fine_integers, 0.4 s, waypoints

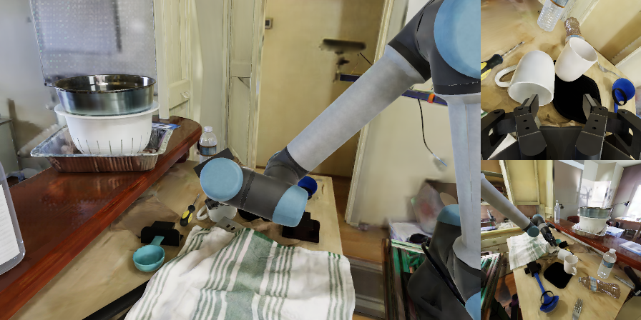R 513 -99 120, 7 -83 -55, -78 -40 49, 56. Camera 370 631 520, 16 -91 -38, -98 -19 4
51305,-9874,12036,20190,-9154,5867,5619

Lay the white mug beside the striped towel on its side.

51688,-8675,15646,20184,-9193,5927,8498
